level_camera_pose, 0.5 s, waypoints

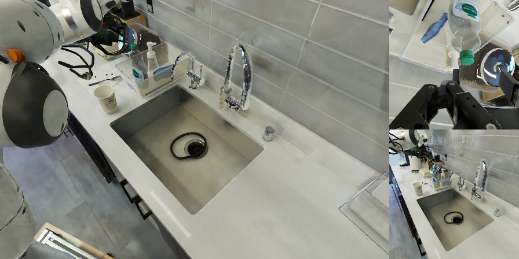R -291 452 839, 16 81 56, -96 0 28, 55. Camera 762, 0 77 63, 100 0 0
R427613460516581556404500528055

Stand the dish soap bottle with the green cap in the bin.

R428613457516581557404500527056
